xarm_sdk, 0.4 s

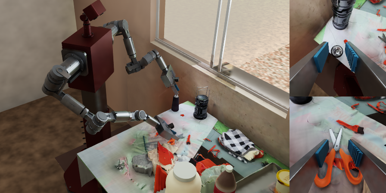R 547 -24 27, 57 44 -70, 61 -79 0, 41. L 470 259 159, 49 5 -87, 12 -99 1, 33. Camera 881 -1473 1324, -28 77 -56, 94 34 0
right.set_servo_cartesian([547.3, -24.0, 27.0, -180.0, -45.8, 37.6])
right.set_gripper_position(469)
left.set_servo_cartesian([469.9, 258.6, 159.1, 179.5, -29.8, 7.0])
left.set_gripper_position(377)

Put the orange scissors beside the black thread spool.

right.set_servo_cartesian([547.8, -24.4, 20.3, -180.0, -45.8, 37.6])
right.set_gripper_position(410)
left.set_servo_cartesian([469.8, 258.7, 158.9, 179.5, -29.8, 7.0])
left.set_gripper_position(362)
